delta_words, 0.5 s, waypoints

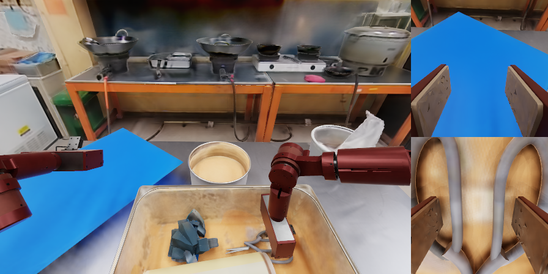R 196 594 298, 10 99 0, 3 -1 -100, 50. L -333 365 434, 0 57 82, 100 0 1, 41. Base. Camera 615, 0 57 82, 100 1 0

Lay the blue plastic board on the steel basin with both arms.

R up 178 away 2 tipaway 0 close 2 L right 0 open 1
